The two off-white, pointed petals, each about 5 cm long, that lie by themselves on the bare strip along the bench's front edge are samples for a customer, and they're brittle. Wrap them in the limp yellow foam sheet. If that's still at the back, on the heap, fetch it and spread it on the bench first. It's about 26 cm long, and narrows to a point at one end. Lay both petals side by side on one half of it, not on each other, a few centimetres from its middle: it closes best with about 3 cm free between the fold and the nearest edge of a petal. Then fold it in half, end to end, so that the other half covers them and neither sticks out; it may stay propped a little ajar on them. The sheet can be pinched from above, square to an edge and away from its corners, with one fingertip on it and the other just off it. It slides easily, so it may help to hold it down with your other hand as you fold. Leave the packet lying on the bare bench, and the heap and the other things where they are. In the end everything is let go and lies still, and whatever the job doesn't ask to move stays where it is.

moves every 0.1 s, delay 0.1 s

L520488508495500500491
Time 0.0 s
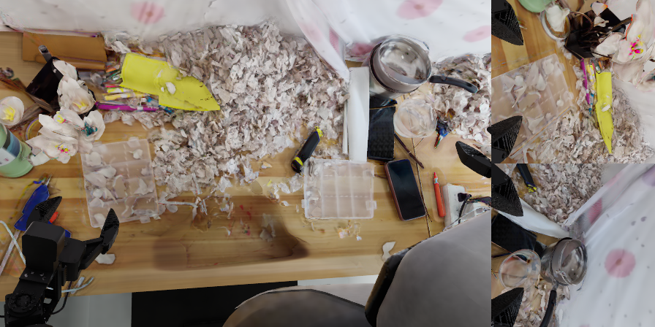C571 R660658317466558574591501541092e628650215 L465694279516560578598501479092e483623154

L540476516491500500491
L554462525492501501484e477515518
L554462525491501501488e475532536
L555463528491503500482
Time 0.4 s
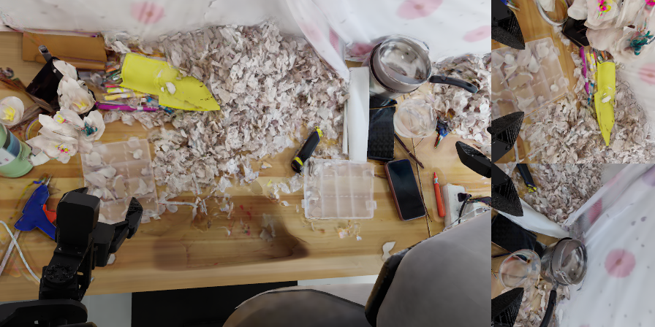C571 R660658317466558574591501541092e628650215 L479687282513572569598499482081e480627159

L552463534496503499487
L535472527496502500491e469532570
L526478534493501500489e431512598
L505488523491498502492e430500578
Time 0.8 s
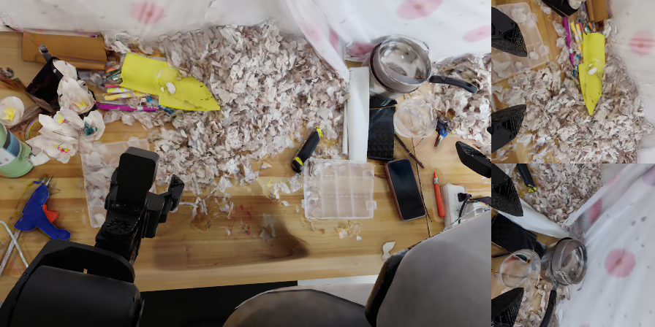C571 R660658317466558574591501541092e628650215 L498679291516577562598497478064e474644185

L510477539487497502494e410485610
L505473559484497502493e406471635
L496479572478495503494e415458653
L482488582474493505491e433447659
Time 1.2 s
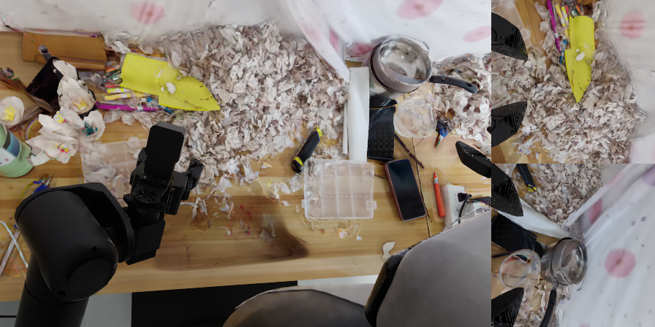C571 R660658317466558574591501541092e628650215 L508676302521576561596494474057e462643203

L468495591473492508494e454438653
L458501594475492510492e479434635
L461502592480494509494e502436614
L461506578486496506493e512445585
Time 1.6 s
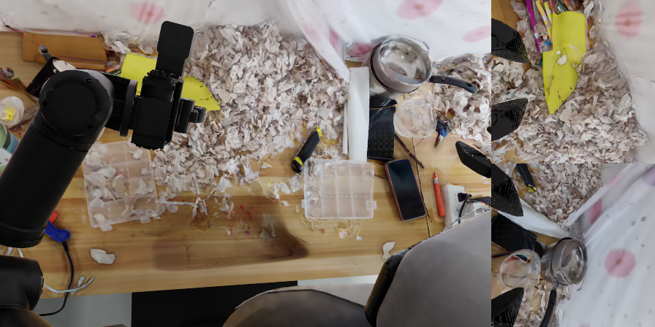C571 R660658317466558574591501541092e628650215 L503676332514592537598493481047e452627247

L465511561490498503500e517455560
L462518537493498502500
L462521522496499500500
L461522514497500500500
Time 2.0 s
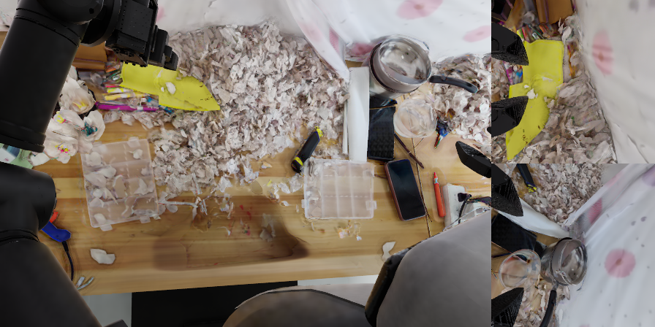C571 R660658317466558574591501541092e628650215 L491682350512595529598493483043e456613267

L461521510497500501500e494477508
L465517507e494479507
L467515505498499503500
L479511503
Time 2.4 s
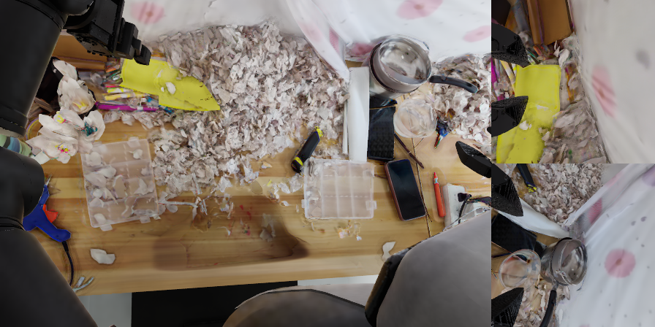C571 R660658317466558574591501541092e628650215 L478690354512596526598492483042e455606270

L488506503
L497503501
hold
hold
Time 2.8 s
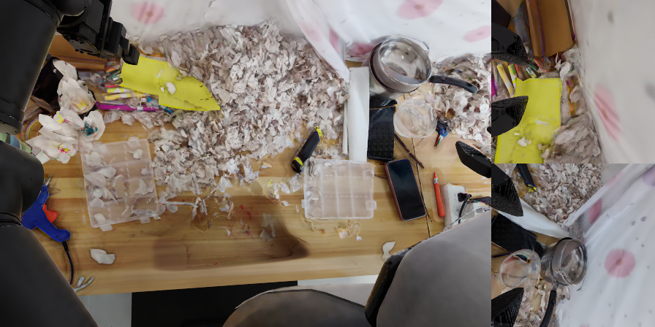C571 R660658317466558574591501541092e628650215 L473692355511596525598493484042e455605271

hold
L502512504500500500487
L503524507500500500487
L504526504499501500490
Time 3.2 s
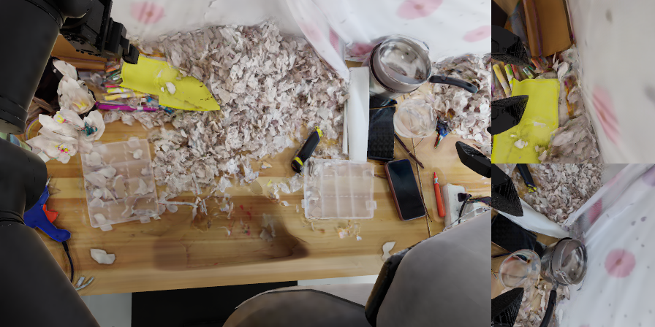C571 R660658317466558574591501541092e628650215 L473695357511596526598493484037e456605272

L503520503
L501512503
L501508502
L500503501
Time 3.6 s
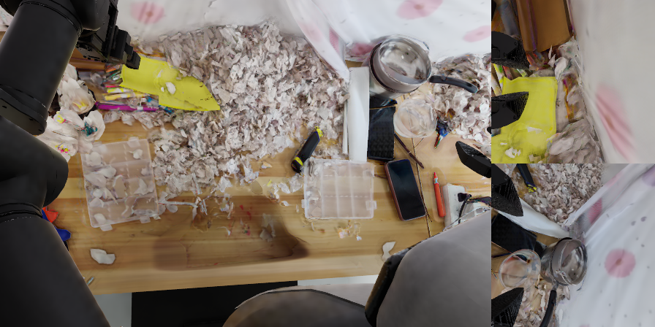C571 R660658317466558574591501541092e628650215 L474702358511596525598493483030e461606274

hold
hold
hold
L501502501
L501505501
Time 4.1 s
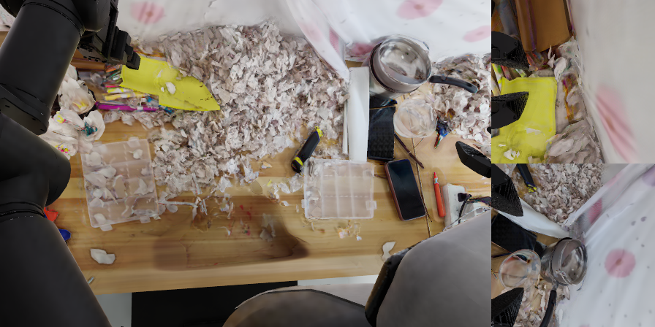C571 R660658317466558574591501541092e628650215 L474703358511596525598493483030e462607274

L501506501
L501507501
L501507502
L501506502
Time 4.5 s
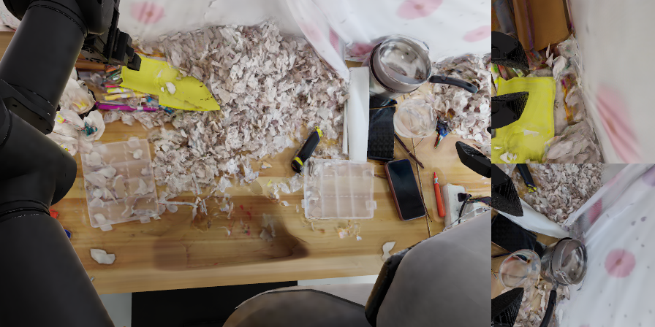C571 R660658317466558574591501541092e628650215 L475705359511596525598493483030e463607275

L500506501
L500506501
L501506501
L501506501
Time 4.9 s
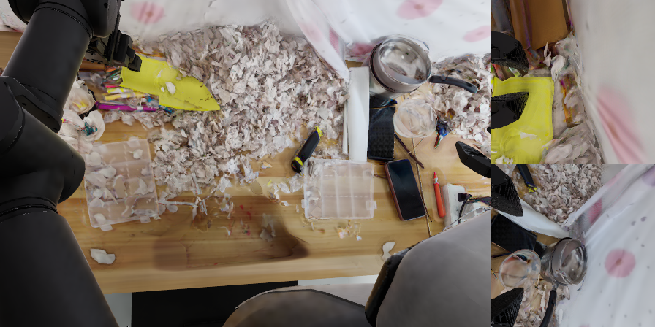C571 R660658317466558574591501541092e628650215 L475707359511596525598493483030e466607276

L501506502
L500507502
L500500500
L500500500
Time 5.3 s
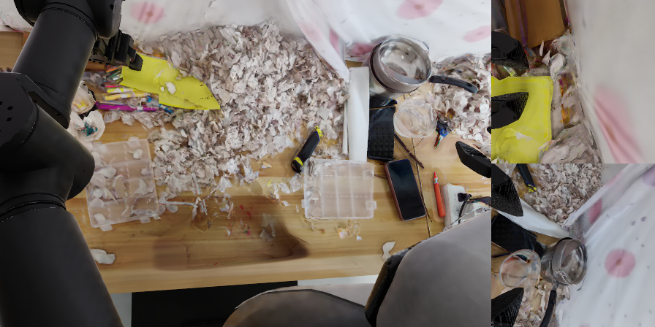C571 R660658317466558574591501541092e628650215 L475709361511596525598493483030e468607277

hold
hold
hold
hold
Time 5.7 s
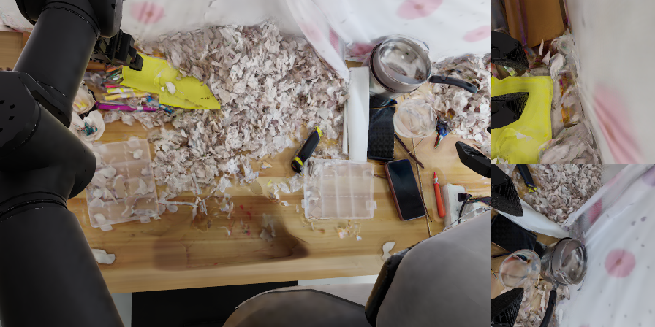C571 R660658317466558574591501541092e628650215 L475709361511596525598493483030e468607277

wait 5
L499500499500500499470
L499499499500500499470
L497500499500500501478
L500500498500500500490
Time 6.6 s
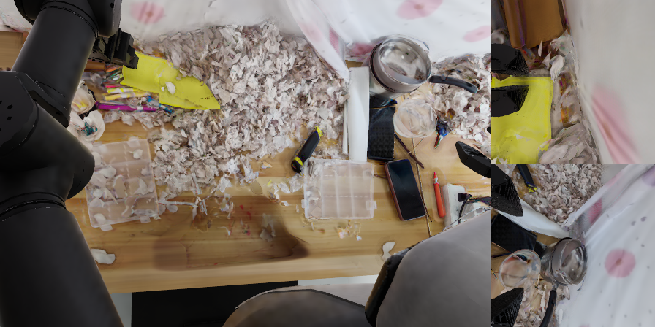C571 R660658317466558574591501541092e628650215 L475708361511596525598493483008e468607277

L501499498500500500493
L500499498500499499493
L500500500500500500493
hold
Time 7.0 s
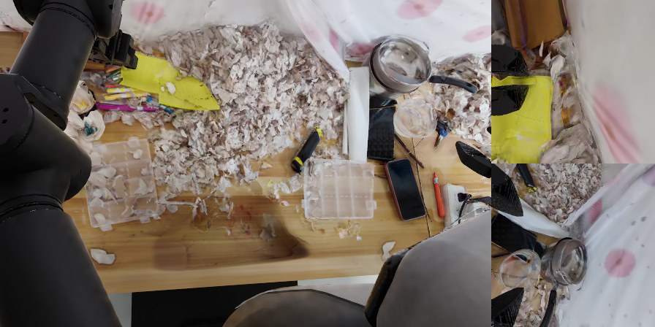C571 R660658317466558574591501541092e628650215 L475708361511596526598493483008e467607276

hold
hold
hold
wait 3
L502483499
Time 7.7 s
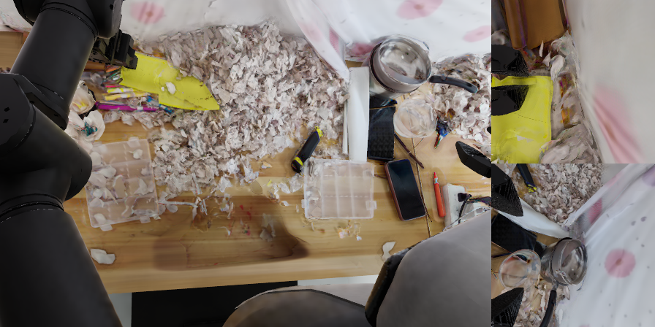C571 R660658317466558574591501541092e628650215 L475708361511596525598493483008e467607276

L503467499
L504457503
L504456503
L506457501
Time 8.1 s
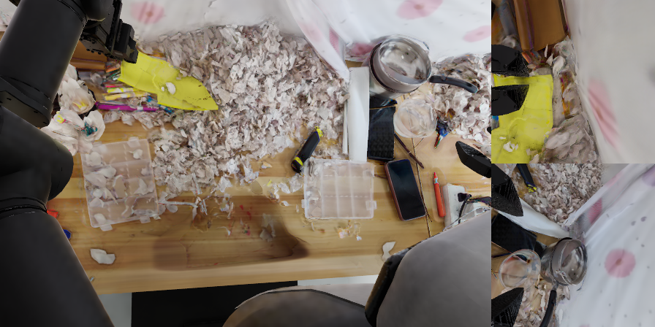C571 R660658317466558574591501541092e628650215 L476697359510596524598494483008e462604275

L507457500
L513455496502493497493
L517453493503486495493
L522453486503479492493
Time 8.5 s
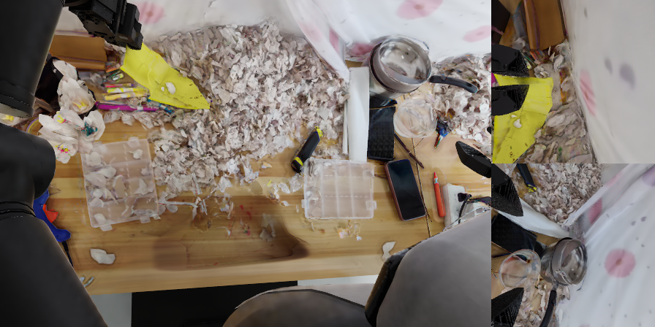C571 R660658317466558574591501541092e628650215 L481678357510596527599493490008e457604272

L527450481504474491493e475529464
L529447475503470490493e470526458
L528448465501470491493e471521459
L526462467500478493493e481513470
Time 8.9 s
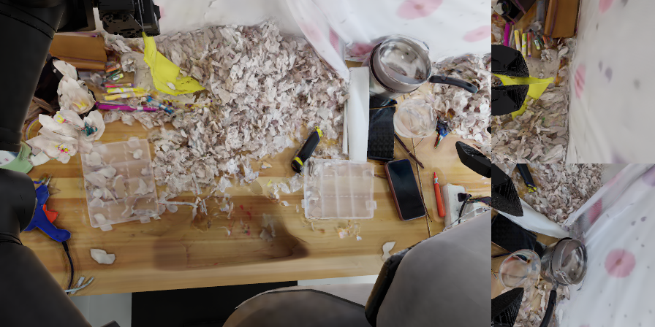C571 R660658317466558574591501541092e628650215 L490659351509593535594481527008e450612263

L523472478502485495493
L513482489501490498493
L509488493501495498493e490490496
L502494497
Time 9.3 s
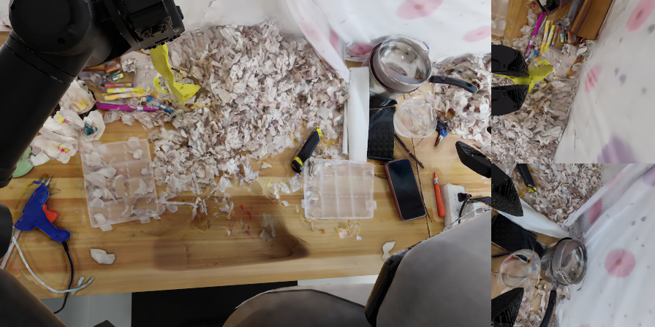C571 R660658317466558574591501541092e628650215 L497651345508592538588475541009e445614257

L500498498
hold
hold
hold
L510481489501500496493
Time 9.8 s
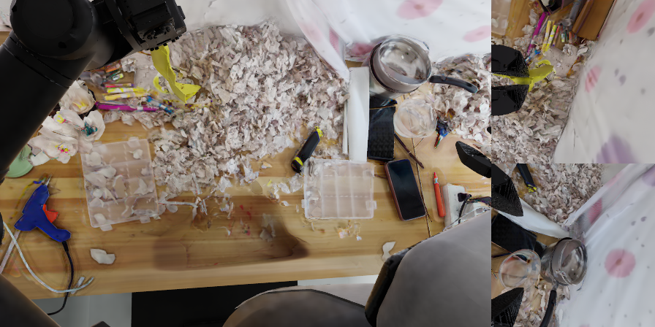C571 R660658317466558574591501541092e628650215 L497651345508592538588475541009e443612255

L520462478503500492493
L528458470504501491493e481485486
L531466466504501491493e482486484
L538479460504502491493
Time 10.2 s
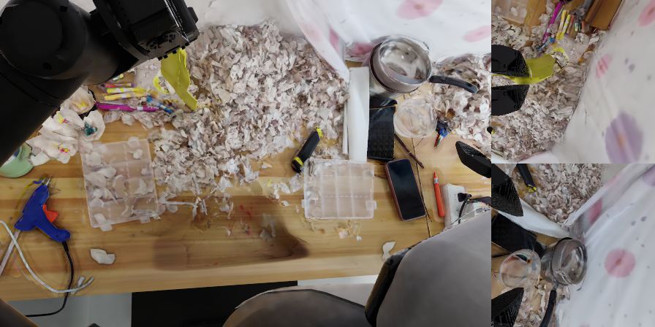C571 R660658317466558574591501541092e628650215 L506638335519590540584464541009e439610252

L543490456504502490493
L547498455503502489493
L547500456503501490493e494502486
L551502459501503491493e500504497
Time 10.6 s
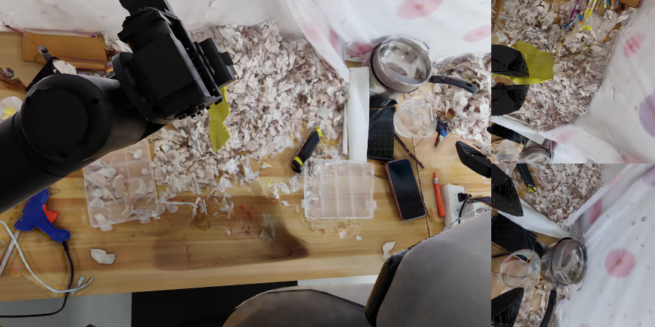C571 R660658317466558574591501541092e628650215 L523634319532583545578450538009e437611246

L552506461500505492493
L557507465499506491493
L559509465498506491493
L559509466498505491493e528525515
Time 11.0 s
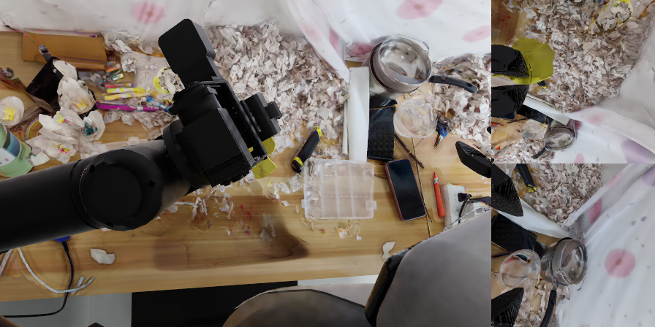C571 R660658317466558574591501541092e628650215 L543635305544579543573440534009e441617247

L559510465497505491493e530523514
L559509465498506491493
L560509465498506491493
L553517464497506493493
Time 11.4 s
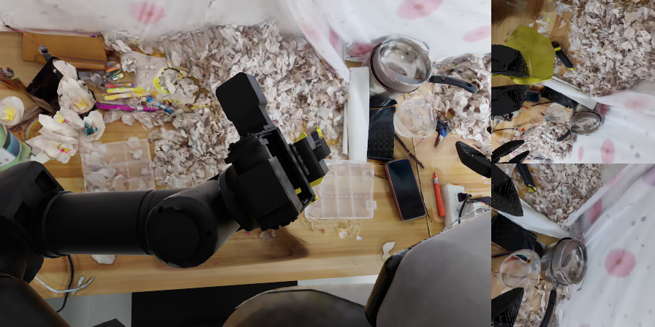C571 R660658317466558574591501541092e628650215 L565639292556573539567432531009e453627251

L547523464496506494493
L525534466495504497493
L506541468496503500493
L479544474497501504493e469495471
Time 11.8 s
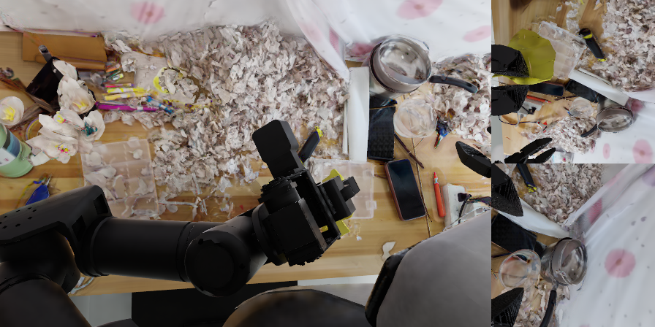C571 R660658317466558574591501541092e628650215 L580650277563570532564429530009e459635245

L461542479498500506493
L452540482499499506493
L452540482498498506493
L453541481498498506493
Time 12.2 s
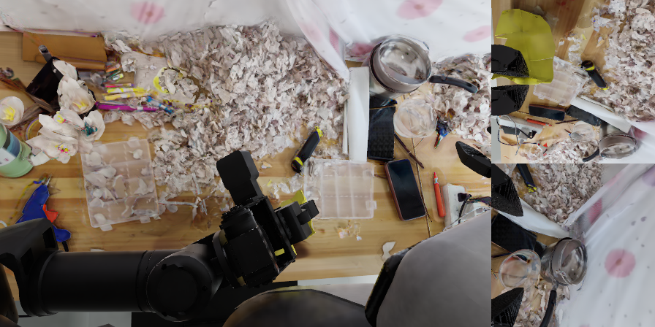C571 R660658317466558574591501541092e628650215 L566664271559574531568433531009e445630234

L454541480498499506493e467471463
L457541479499498507493e475475465
L459540482500497508493
L463540479500497507493
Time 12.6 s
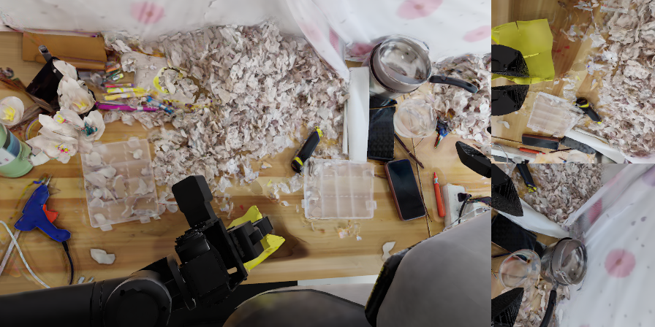C571 R660658317466558574591501541092e628650215 L548680265552579533572439533009e433619221

L464541479500497507493
L465542476499498507493
L466541477499498507493
L467539479500498507493
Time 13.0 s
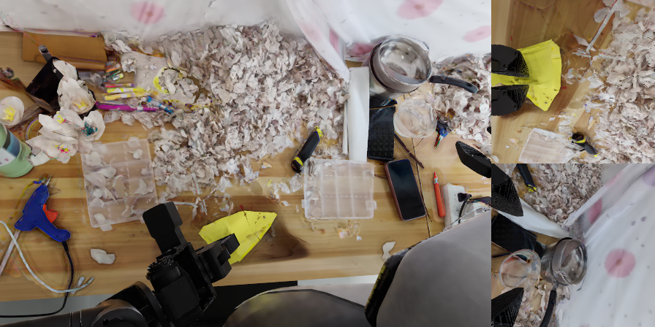C571 R660658317466558574591501541092e628650215 L533697257543583536576446535008e429613214

L470537481500498506493
L480528487499499504493
L488520493e501502493
L495510499e501502494
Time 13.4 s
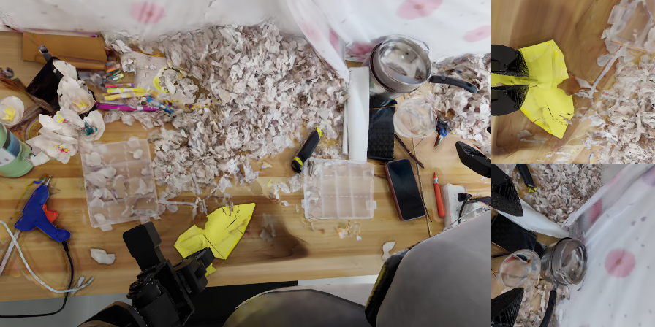C571 R660658317466558574591501541092e628650215 L525708252538585536578450536009e428611211

L497507500
L498505500
L498504500
L498504500
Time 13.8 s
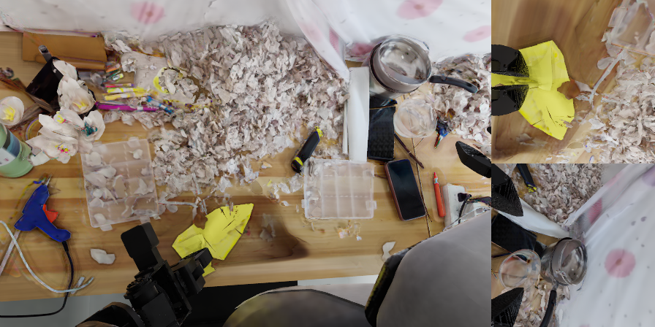C571 R660658317466558574591501541092e628650215 L524709252538585537578449536009e428612210

L498504500
L498504500
L498503500
L497503500
L497503499
L499486503500500499493
L500469506499501497493
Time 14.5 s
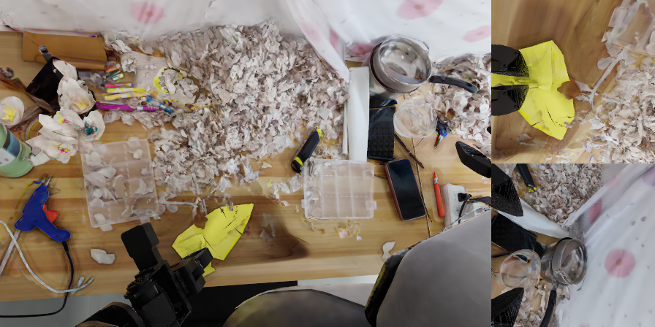C571 R660658317466558574591501541092e628650215 L524708252538585536578449537009e427609210

L503458510499502496493
L504457513500502496493
L510453515500502496493
L515450517501502495493
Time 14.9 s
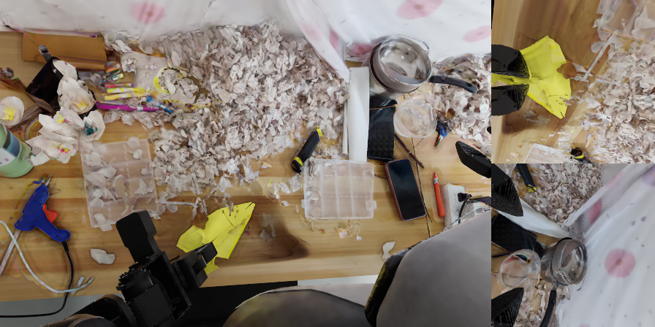C571 R660658317466558574591501541092e628650215 L526693255543584533576446536009e424602212

L521447520501502495493
L522449520501502496493
L527447523502502495493
L530449523501502494493
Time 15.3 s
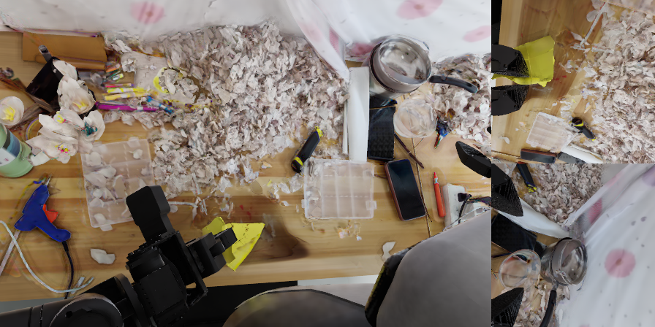C571 R660658317466558574591501541092e628650215 L533674261549582531574443536009e423599216

L534450524502502493493
L536452525504502493493e519543518
L540456524504502492493e529554521
L543458524502502491493
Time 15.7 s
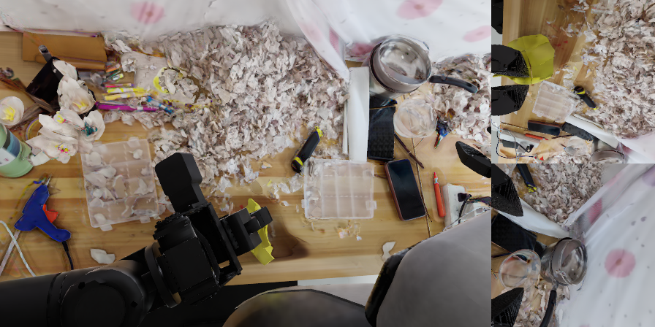C571 R660658317466558574591501541092e628650215 L546656268556578530570437533009e429611224

L545464523502502492493
L547468524503501493493
L545478518502501495493
L542485515
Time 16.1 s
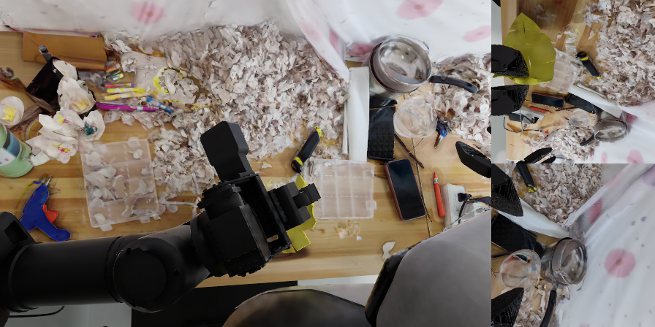C571 R660658317466558574591501541092e628650215 L564644277563572530565430531009e446629236

L540492512
L540496510
L534498508
L527499506
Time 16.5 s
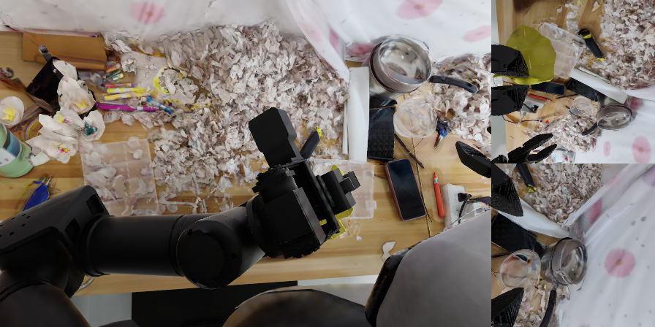C571 R660658317466558574591501541092e628650215 L580641281564571530564429530009e465637248

L518499505e514495519
L512499503e506491519
L505499502
L502500500
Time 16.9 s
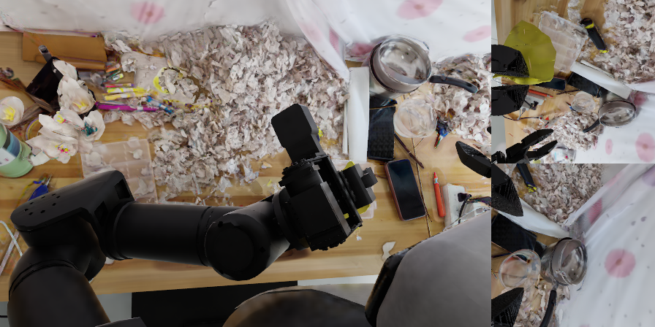C571 R660658317466558574591501541092e628650215 L585641283564570530564429530009e470636253

hold
hold
hold
hold
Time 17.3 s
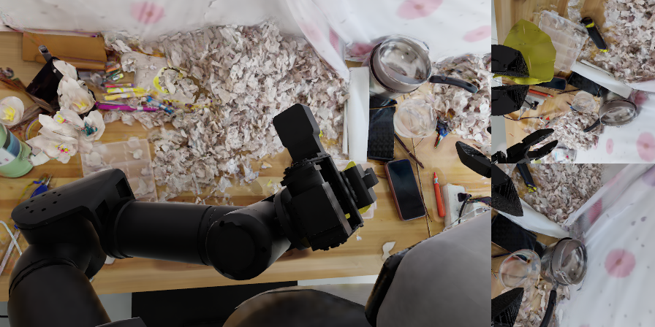C571 R660658317466558574591501541092e628650215 L586641283564570530564429530009e470636254

hold
hold
hold
hold
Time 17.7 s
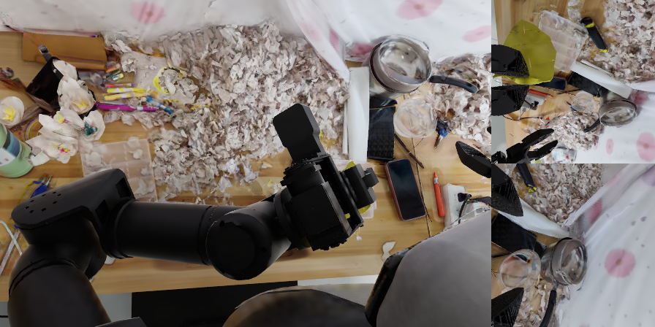C571 R660658317466558574591501541092e628650215 L586641283564570530564429530009e470636254

hold
hold
hold
hold
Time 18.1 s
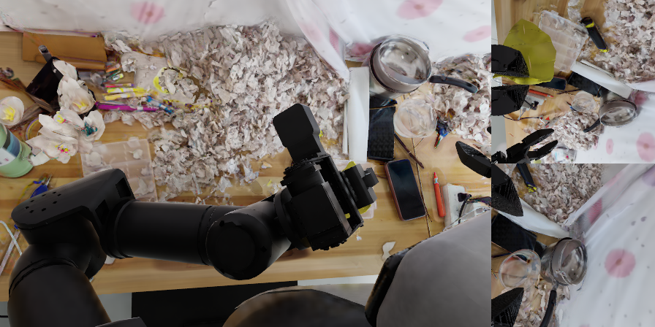C571 R660658317466558574591501541092e628650215 L586641283564570530564429530009e470636254

hold
hold
hold
hold
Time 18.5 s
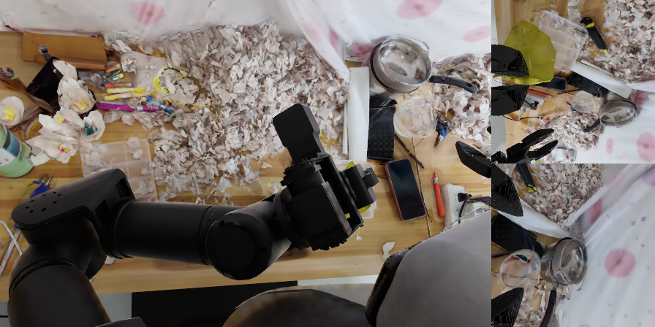C571 R660658317466558574591501541092e628650215 L586641283564570530564429530009e470636254

hold
hold
hold
hold
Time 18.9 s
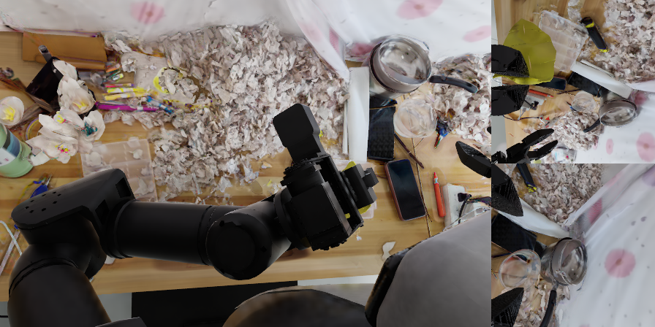C571 R660658317466558574591501541092e628650215 L586641283564570530564429530009e470636254

hold
hold
hold
hold
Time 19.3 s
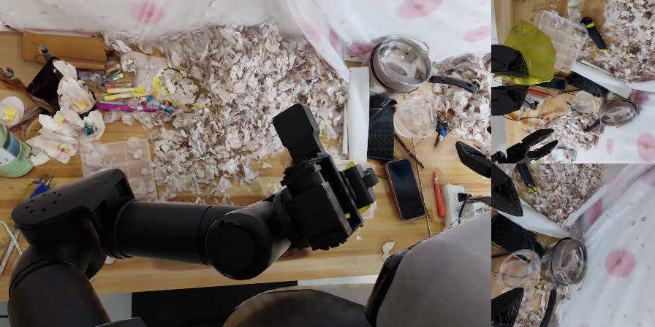C571 R660658317466558574591501541092e628650215 L586641283564570530564429530009e470636254

hold
hold
hold
hold
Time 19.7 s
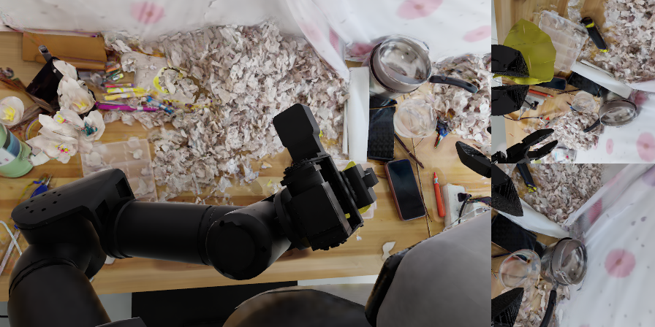C571 R660658317466558574591501541092e628650215 L586641283564570530564429530009e470636254

hold
hold
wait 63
L501514498
L501528495
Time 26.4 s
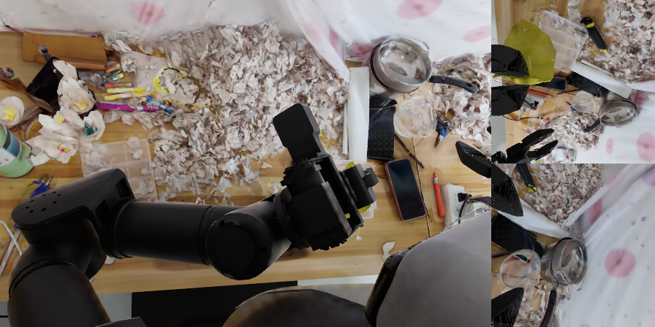C571 R660658317466558574591501541092e628650215 L586642283565569531563428529009e469636252

L491537491
L483536489498499502492
L470530487499499503493
L462525485499500503493
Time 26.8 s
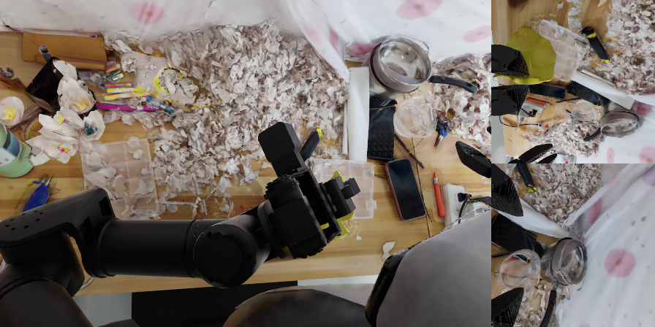C571 R660658317466558574591501541092e628650215 L582653280564570531564429530009e462636245

L458523485499499503493
L458524485499499503493
L458527483499499504493
L457530483499498506493
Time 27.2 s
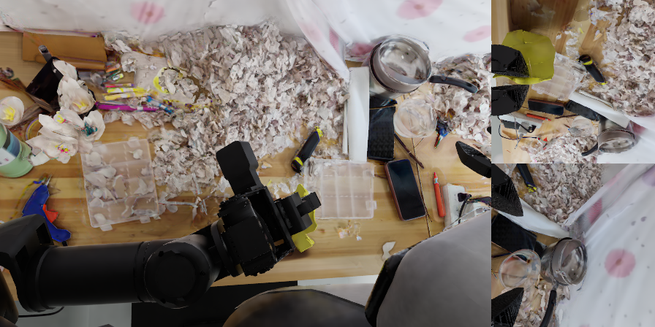C571 R660658317466558574591501541092e628650215 L567662275562572531565431531009e445629235

L459532481499498506493
L461534480499498506493e475475467
L461536479499498507493e480477469
L462537480499498507493
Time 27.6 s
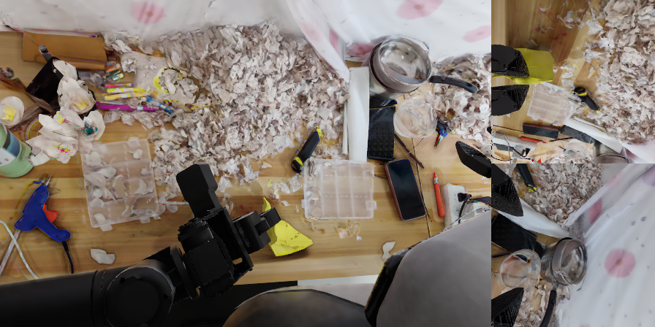C571 R660658317466558574591501541092e628650215 L549676268555577533570436533009e433618222

L463538479500498507493
L463539478500497507492
L465539476499497507493
L466539477499497507493
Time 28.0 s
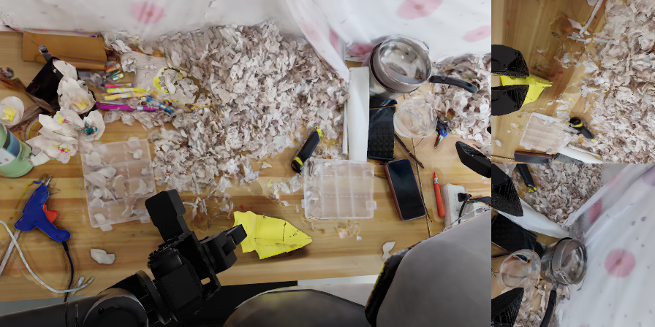C571 R660658317466558574591501541092e628650215 L535690261547581536574442534009e428611215

L470537477499498507493
L472537477498499507493
L475531482498499505492
L475526487499499504492
